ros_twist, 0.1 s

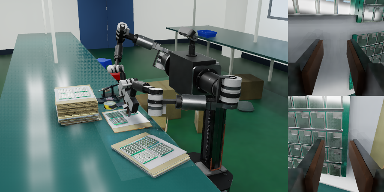R 363 -311 41, -3 26 -97, 13 -96 -26, 22. L 393 -165 46, 6 -40 -91, 12 -91 41, 23. Camera 938 1681 882, -32 -88 -34, -94 34 0

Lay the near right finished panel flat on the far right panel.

right_twist: {linear: {x: 0.000, y: 0.000, z: 0.000}, angular: {x: 0.00, y: 0.00, z: 0.00}}
right_gripper: {position: 0.023}
left_twist: {linear: {x: -0.110, y: -0.071, z: -0.001}, angular: {x: -0.07, y: 0.07, z: -0.01}}
left_gripper: {position: 0.023}
